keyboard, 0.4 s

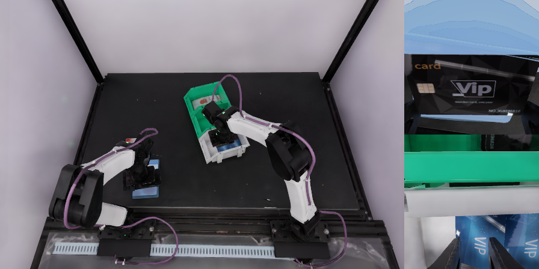R 60 920 512, -2 98 20, 95 -4 30, 22. L -242 943 333, 0 99 -11, 98 2 18, 84. Camera 970, -2 86 51, 100 2 0

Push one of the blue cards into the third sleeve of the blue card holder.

R> x1 L> x4
